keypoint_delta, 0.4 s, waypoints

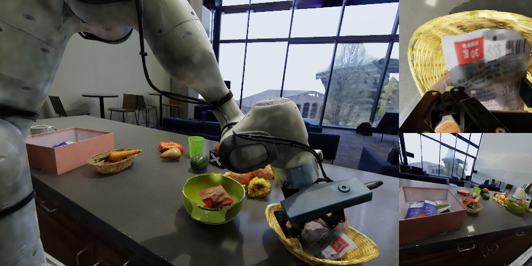R 286 334 376, 42 91 -2, -91 42 4, 67. Camera 382, 1 23 97, 100 -4 0

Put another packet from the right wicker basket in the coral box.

R499403500494504500502499501
